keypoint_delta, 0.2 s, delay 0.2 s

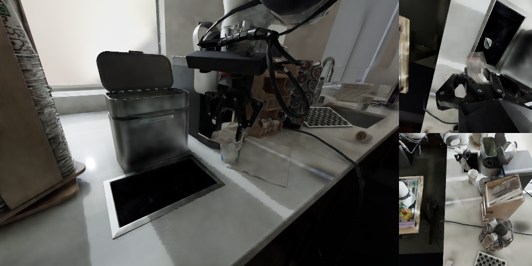R 78 164 358, -1 100 -1, -81 0 59, 53. Camera 320, 2 42 91, 100 -5 0

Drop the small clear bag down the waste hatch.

R363538475464499521539499483
